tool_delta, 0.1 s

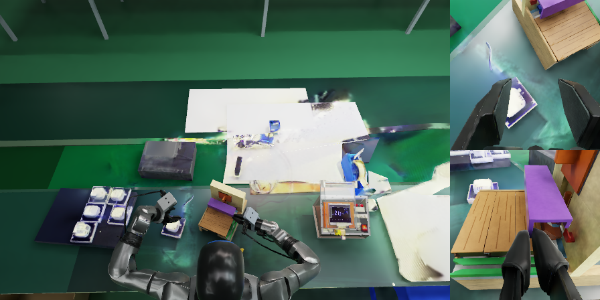R 28 1070 399, -88 27 40, 41 0 91, 4. L -203 992 386, 54 77 34, 61 -8 -79, 45. Camera 1178, -1 82 57, 100 1 0

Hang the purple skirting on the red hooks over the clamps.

R498503500500500500496 L500500500500500500501
